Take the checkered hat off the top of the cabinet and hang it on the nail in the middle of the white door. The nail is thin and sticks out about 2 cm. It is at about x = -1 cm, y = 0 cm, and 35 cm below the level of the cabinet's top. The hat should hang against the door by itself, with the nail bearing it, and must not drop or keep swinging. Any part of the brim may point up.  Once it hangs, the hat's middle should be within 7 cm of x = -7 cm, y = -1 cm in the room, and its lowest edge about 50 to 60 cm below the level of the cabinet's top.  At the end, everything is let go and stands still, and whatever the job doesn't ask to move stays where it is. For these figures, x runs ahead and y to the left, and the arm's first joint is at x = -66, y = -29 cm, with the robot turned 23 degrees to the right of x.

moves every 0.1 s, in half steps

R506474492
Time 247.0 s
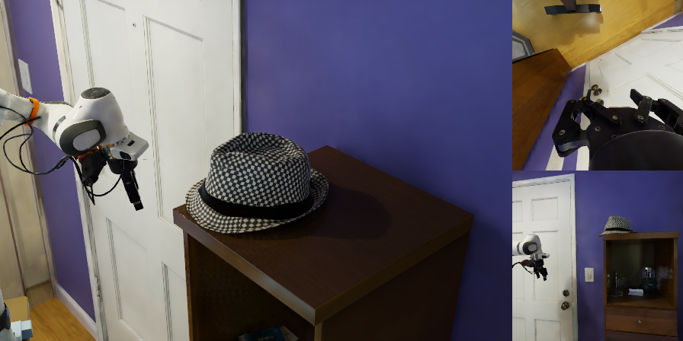C528 R423743650520597515473491596088e318646572

R515448483
R526406467496502498500
R535374453490502498500
R544354439486502497491
R548348432480502497491
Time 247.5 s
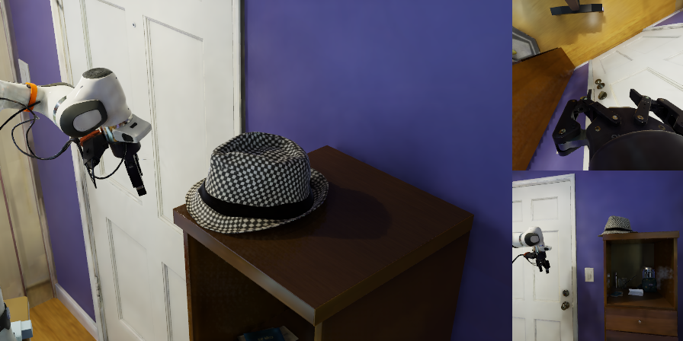C528 R428726645521597512474494596083e316647570

R551352426476504495485
R556358425472504496493
R560364424468506495486
R564368422465506495492
R571372421462508495484
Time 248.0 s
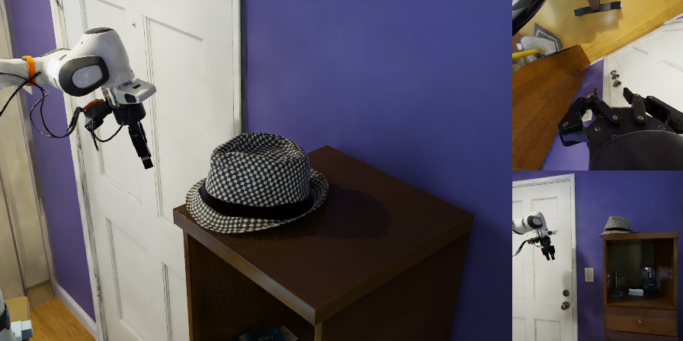C528 R435703632526597497478509597063e316647572

R574376421460510496491
R578378420458510496483
R581380417458510496490
R587384414456510495483
R587386412456512495491
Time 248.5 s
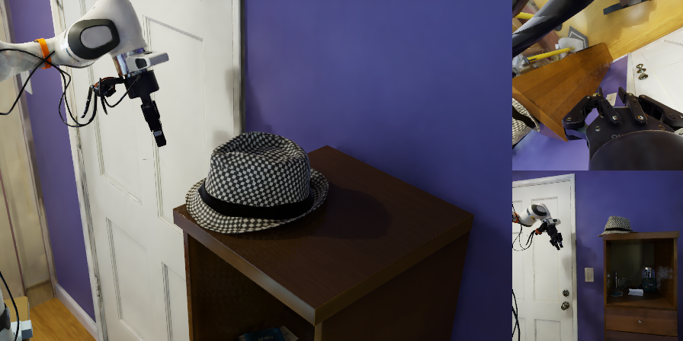C528 R449679613531590469487537592039e327645577

R590392409455512496485
R591396407455512496493
R586412416462510498489
R580426424468510498495
R571434430473508498500
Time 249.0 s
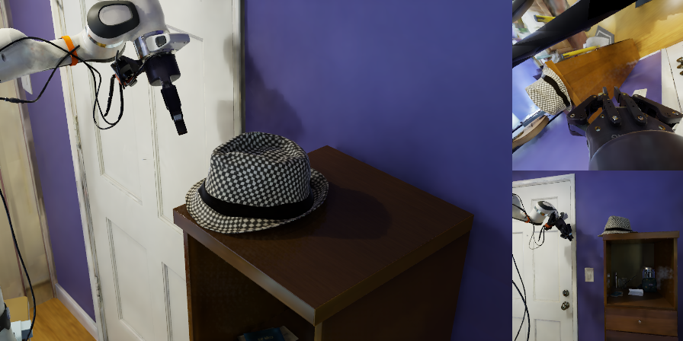C528 R463664597532577445495559580022e340645581

R551450452480506500500
R549454450483506500500
R551456446483506500500
R558452436480506500500
R548462449484504501500
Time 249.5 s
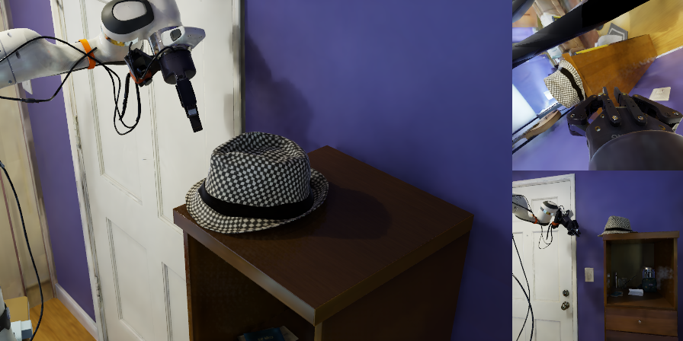C528 R472657587532570436499567574022e348645582

R552470445487504501500
R557472441490504501500
R561470434490502501500
R555474445490502501500
R554480452494500500500
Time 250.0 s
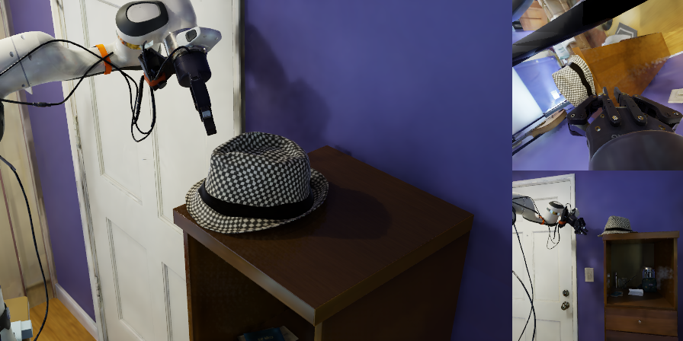C528 R481654576530565430501573569022e356647582

R553486460
R549486464
R545486466
R540486470
R535486475
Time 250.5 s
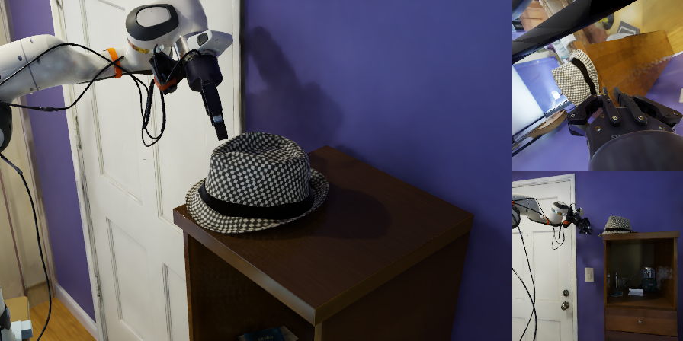C528 R487654571530565430502573569022e360648581

R532488478
R530488480
R530488480
R530486480
R524486482
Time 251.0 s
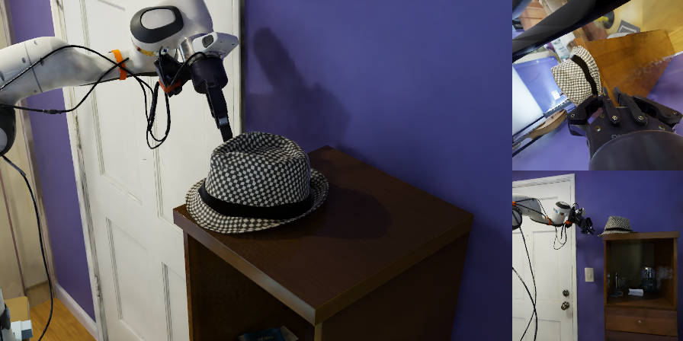C528 R489654568530565430502573569022e362649581

R520486486
R517486489
R514486492
R514486492
R513490493
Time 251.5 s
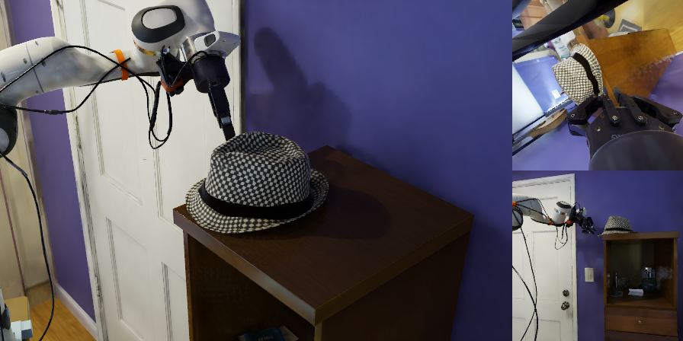C528 R491653567530565430501573568022e363649581

R510494496
R507498499
hold
hold
hold
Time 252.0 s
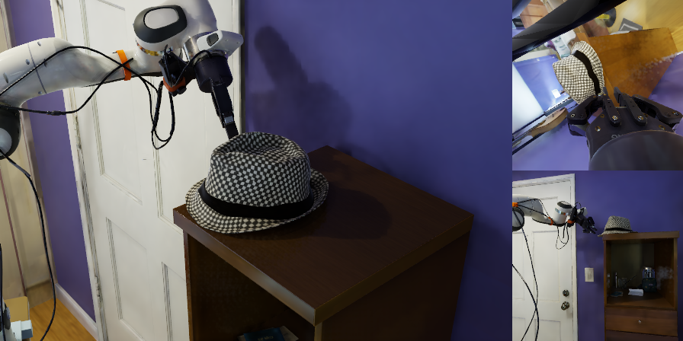C528 R492653567531565430501573568022e365650581

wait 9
R516510488
R535520475
R550530460499502501500
R556536452
R549530459
R541524461
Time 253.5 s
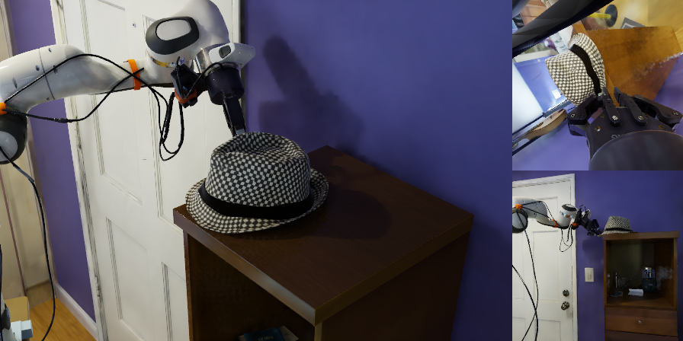C528 R499658560530564429501574567022e369651580

R529516467
R522510471
R516508474
R513510476
R510510479
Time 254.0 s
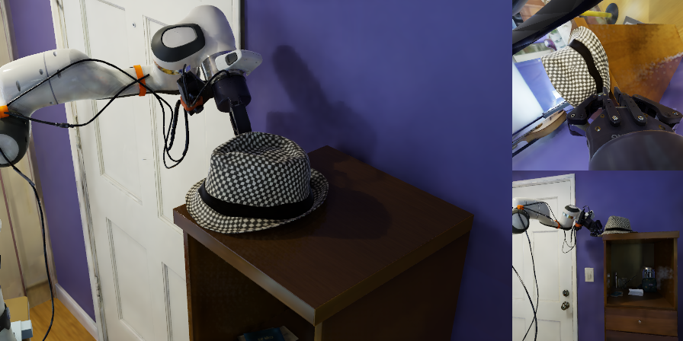C528 R502659556530564429501574567022e370652579

R510512485
R507512485
R507514485
R505514485
R503514486
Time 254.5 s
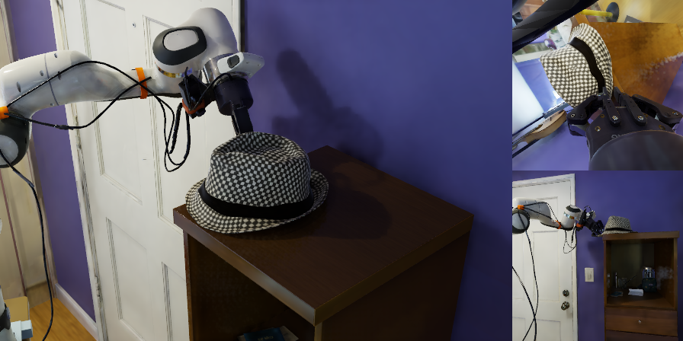C528 R503660553530563429502574567022e371652578

R502512490
R502512493
R502510496
R500510497
R500510497
R500510497
R500510497
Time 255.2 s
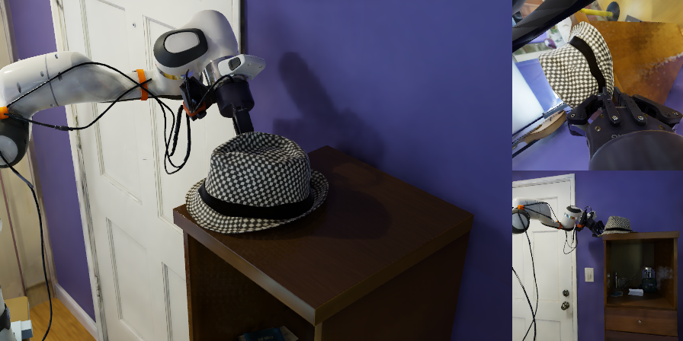C528 R504661552530563429501574567022e371652578

R499508499
R496504501
R496500501
R494498503
R496498501
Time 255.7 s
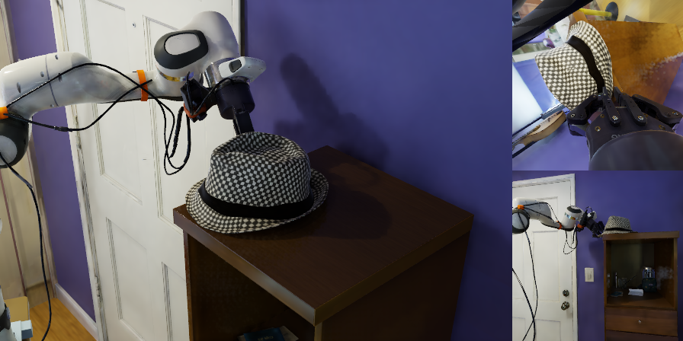C528 R504662552530564429501574568022e371652578

R496498501
hold
hold
hold
hold
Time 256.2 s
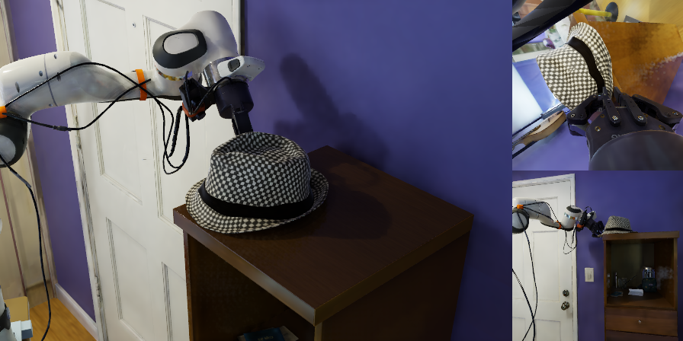C528 R503661552530564430501574568022e370651578

hold
R500500500500502500478
R500500500500502500478
R500500500500502500481
R500500500500502500489
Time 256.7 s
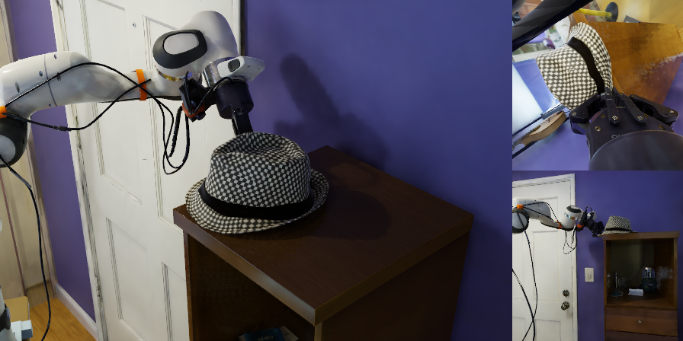C528 R503661552530564429501574568012e370651578

R500500500500502500489
R500500500500502500489
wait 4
R491490511
R480480522
R462466542
R449456557
R451456553
R446456557503500494490
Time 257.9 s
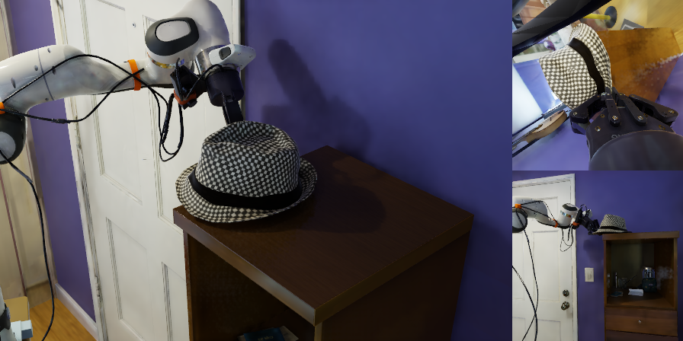C528 R498657559529565429501573568010e368651579

R442460558506502494490
R438462565506504494490
R451474550506502497490
R451478555509504495490
R448480558513504493490
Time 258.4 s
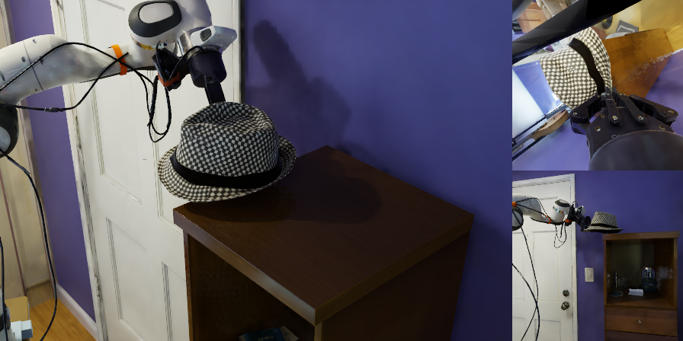C528 R488651570529567432504571571010e363649581

R440480568514506492490
R452482554511504495490
R449484560514506492490
R448488564517508492490
R442490572520508489490
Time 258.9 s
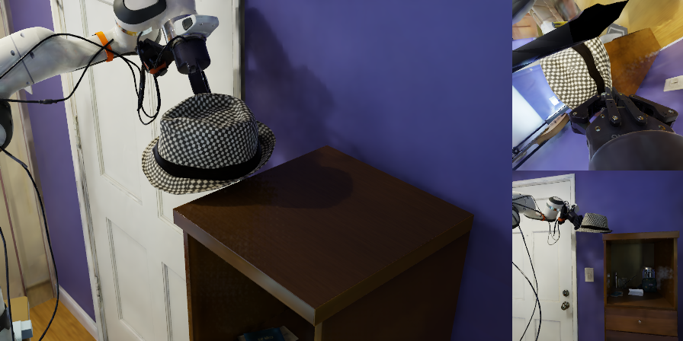C528 R479649581530571437510564577010e358648583

R453490555516506490490
R450492558517508489490
R445498561520510489490
R437504571524512488490
R451502555519508491490
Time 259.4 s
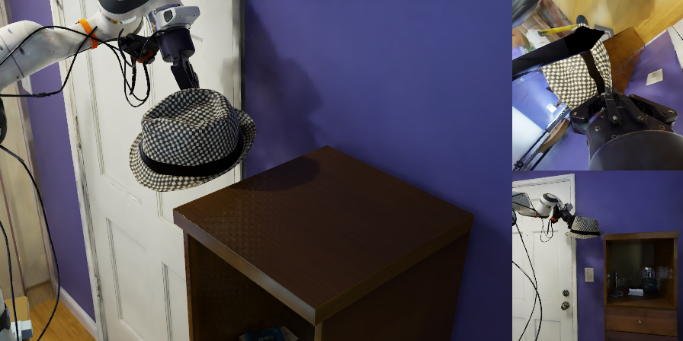C528 R471648592531577444517553583010e355647583

R445506555517508489490
R442512558522510488490
R436518566524512485490
R432522570526514484490
R433526572527514482490
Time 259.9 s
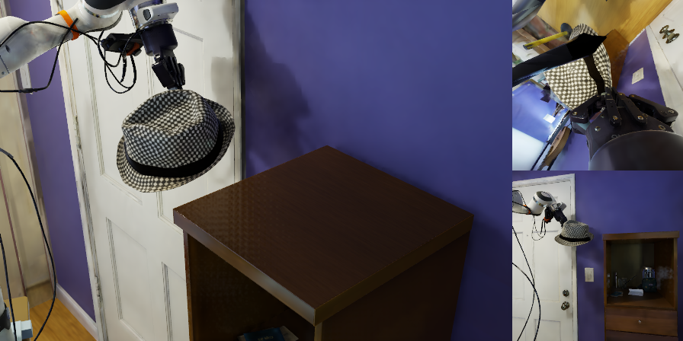C528 R460651606533583456527537589010e346645583

R438528568527512482490
R440532565529512481490
R439536564527514479490
R441538559527514479490
R438544559527514479490
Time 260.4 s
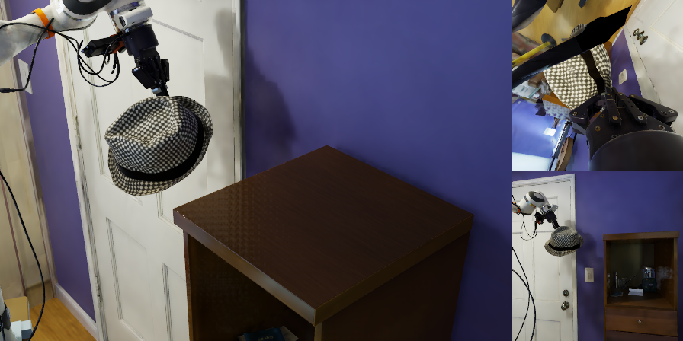C528 R449655619538587469537516591010e334645580

R438550559529514481490
R439552558529514481490
R439556555527514482490
R439558555526514481491
R441560557527514479491
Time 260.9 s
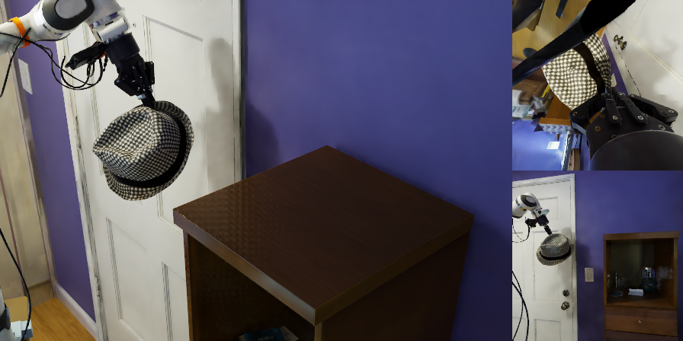C528 R439664632543588482545496589010e321646577

R455546540520510484490
R457548539519510485491
R457552541522510485491
R453560553526512484491
R461550540519510485491
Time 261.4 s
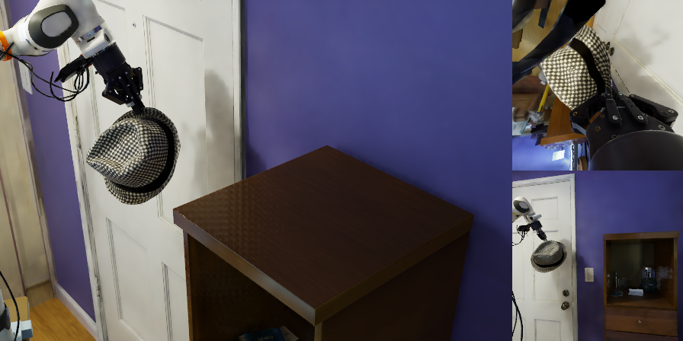C528 R432671641548587491549481585010e311648574

R458552540517510486491
R458554543519510485491
R455562551523510484491
R465550539517508486491
R464552537517510486491
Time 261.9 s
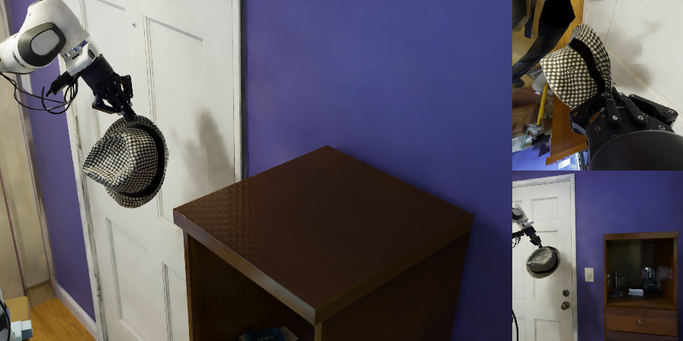C528 R424680650554584498552468579010e303652571

R465554542519510488491
R461562551520510486491
R469552540516508488491
R469554540516508488491
R469556543516508488491
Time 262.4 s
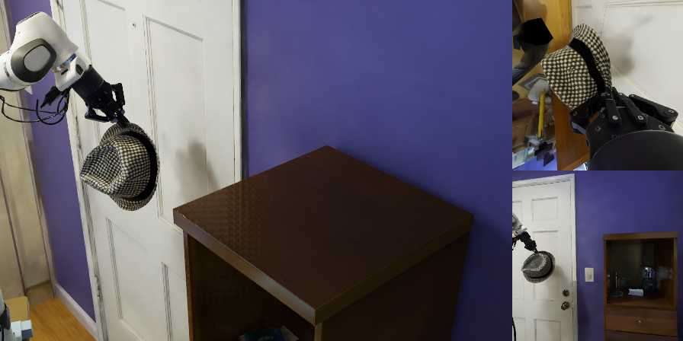C528 R417689660559581505554457572010e297655571

R466562552519508488491
R474552539514508489491
R474554539513508490491
R473554545514508489491
R472562554517508489491
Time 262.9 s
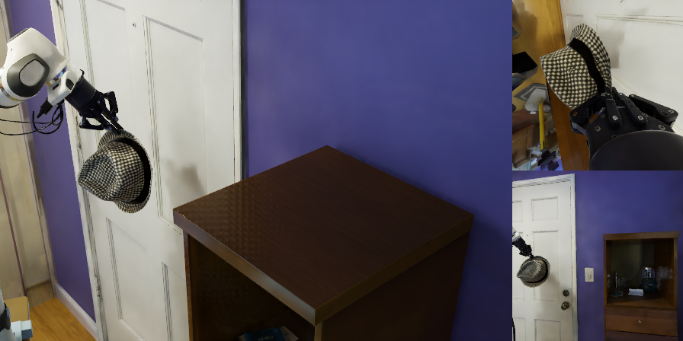C528 R410699669562578510554448566010e293657571

R481550541513506490491
R482552539510508490491
R486552544512508489491
R485560553514508489491
R492550541510508490491
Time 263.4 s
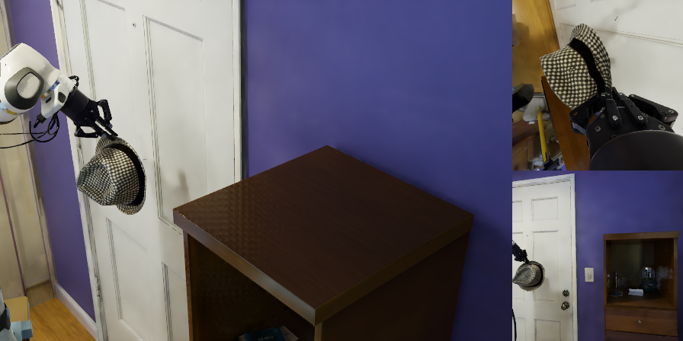C528 R404708680565574514554441560010e291658574

R493552542509508492491
R493554548509508492491
R490560559512506492491
R496552548509504495491
R496554551507504496491
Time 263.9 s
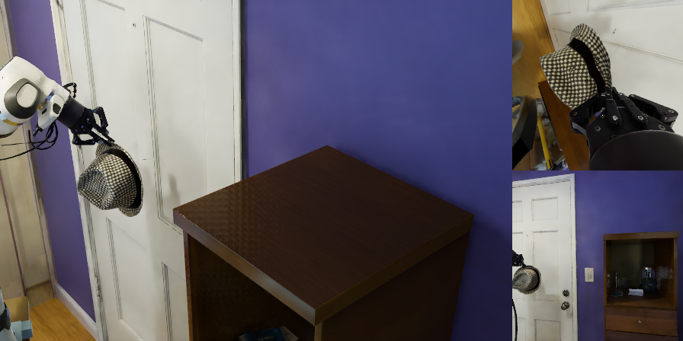C528 R400716688568571515553437556010e289660580

R497556558507504496491
R494564569509504497491
R497552558506504497491
R498550562506504497491
R498550571504502499491
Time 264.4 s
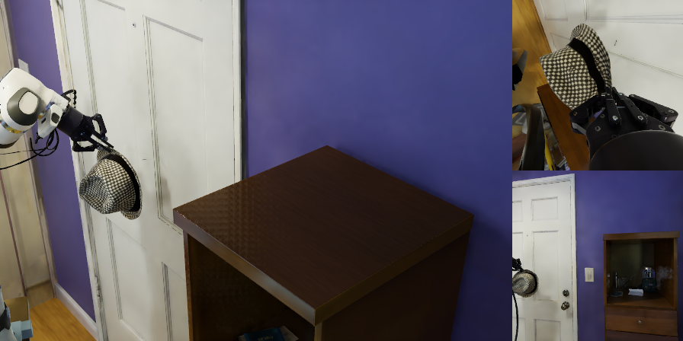C528 R397725697571569516553434553010e288662588

R497556578506502500491
R501548565
R503544558
R506538552
R503536550
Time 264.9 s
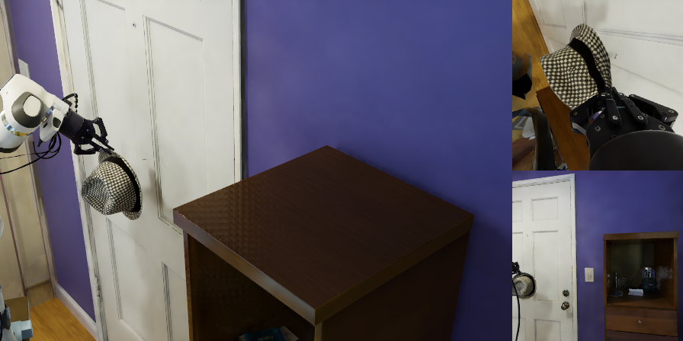C528 R395733708572568517552432551010e289664597

R505534545
R505530540
R505526534
R506524530
R506524527
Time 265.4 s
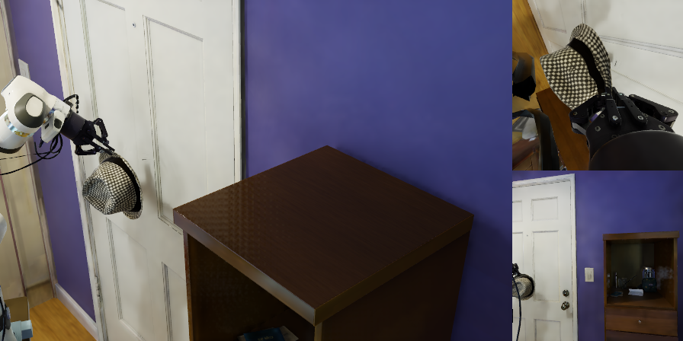C528 R394736713571568517552432551010e290665602

R506526527
R508526526
R508522520
R510518516
R510514513
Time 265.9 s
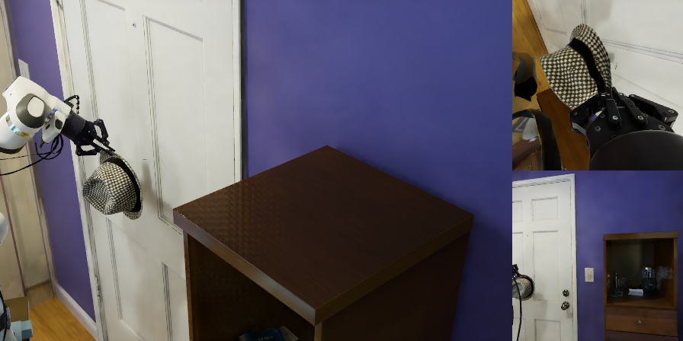C528 R393737715571568517553432551010e290666604

R510514510
R510514510
R510516507
R510514507
R507508504
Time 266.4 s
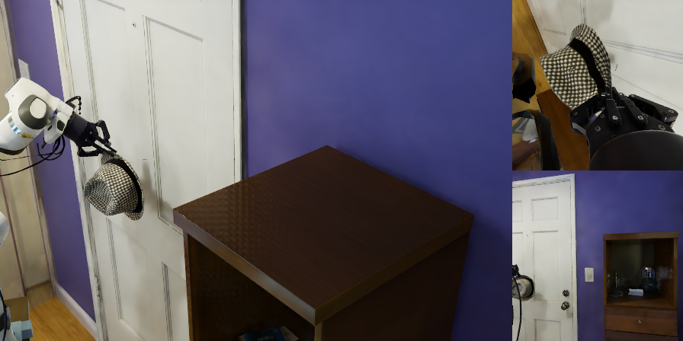C528 R394739716571568517553432551010e291666606

R501504504
hold
R496500501
hold
hold
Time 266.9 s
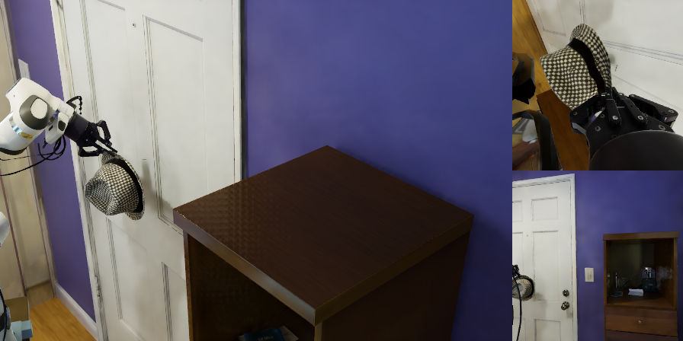C528 R395739717571569517553432551010e292667607

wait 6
R516500520
R533502543499502501491
R551502562496506507491
R559502568496508510491
R552500558494508511491
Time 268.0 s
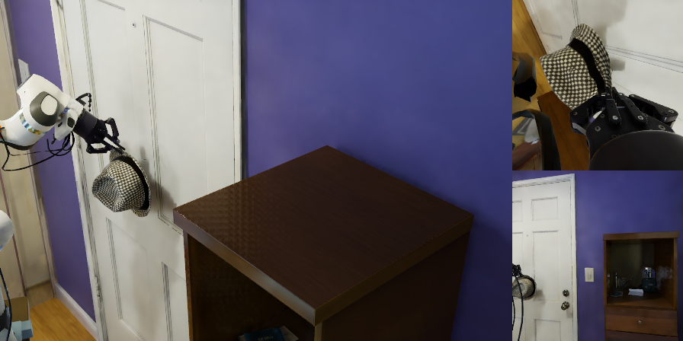C528 R401740724570570516556433549010e297667614

R543498548493504510491
R530500538493502507491
R522504532494500506491
R516506523493500504491
R514508517493500504491
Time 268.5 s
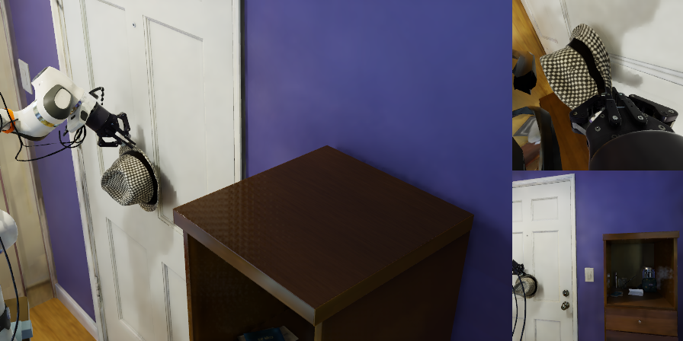C528 R406739731568572515559435548010e304668621

R515506513493500501491
R515506513493500501491
R515508510493500501491
R517508509493500501491
R517510509492500500491
